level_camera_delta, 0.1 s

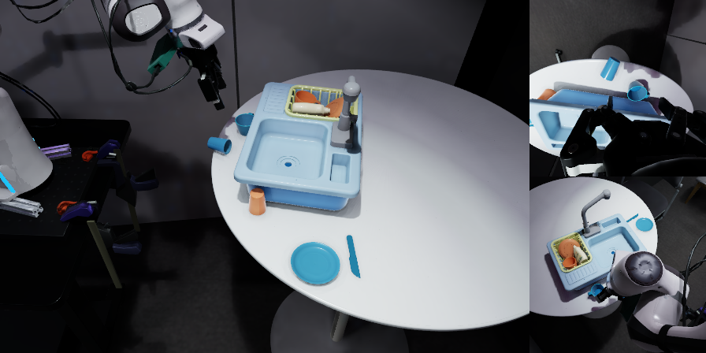R -107 556 849, 30 95 4, -2 -4 100, 84. Camera 686, 0 70 72, 100 0 0

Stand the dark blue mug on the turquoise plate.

R526518523498487495501
